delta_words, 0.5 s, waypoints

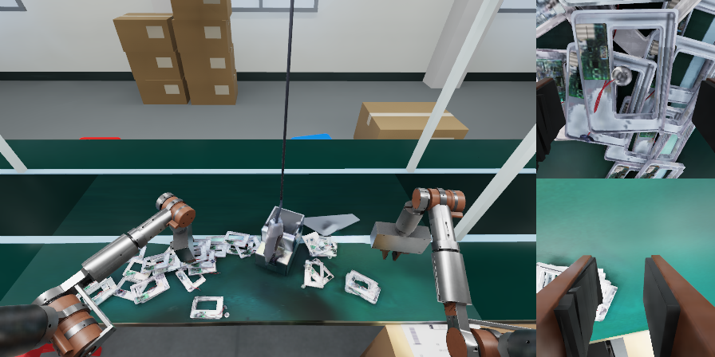R 400 737 464, 8 99 7, 98 -6 -18, 23. L -275 799 522, 2 99 12, -27 -11 96, 71. Base. Camera 865, 0 66 75, 100 0 0

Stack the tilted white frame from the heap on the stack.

R right 0 close 1 L right 1 down 21 ccw 1 tipright 1 open 1 B500500500
